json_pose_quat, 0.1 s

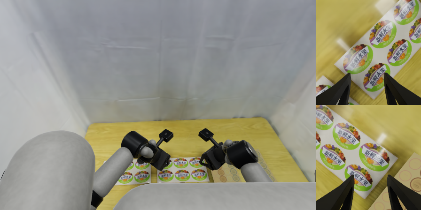R 360 -128 72, 21 38 -90, 60 -78 -18, 44. L 359 49 71, 17 -41 -90, -67 -72 20, 45. Base. Camera 63 64 704, 70 1 -71, 0 -100 -1
{"right": {"position": [0.360, -0.128, 0.072], "rotation": [0.150, -0.928, -0.298, -0.163], "gripper": 0.044}, "left": {"position": [0.359, 0.049, 0.071], "rotation": [0.167, 0.914, -0.336, 0.153], "gripper": 0.045}, "base": [0.000, 0.000, 0.000]}

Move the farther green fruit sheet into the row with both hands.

{"right": {"position": [0.362, -0.127, 0.075], "rotation": [0.150, -0.927, -0.300, -0.165], "gripper": 0.045}, "left": {"position": [0.363, 0.049, 0.074], "rotation": [0.166, 0.913, -0.338, 0.159]}}
